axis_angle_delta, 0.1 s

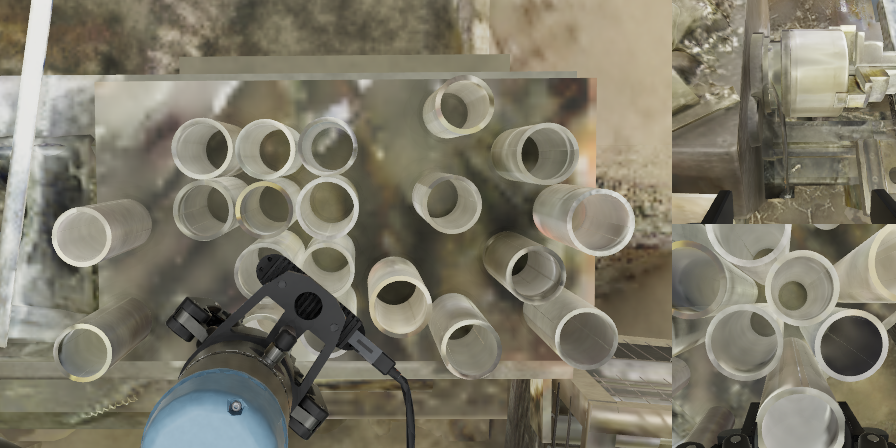R 542 -708 183, 0 0 -100, -65 -76 0, 50. L 375 343 441, 48 -1 -88, -1 -100 0, 88. Camera 699 -793 1008, -7 2 -100, -1 -100 -2

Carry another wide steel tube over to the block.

right position: 0.2 -0.1 -2.9; rotation: 0.31 0.33 0.89 0.1; gripper: 3.5
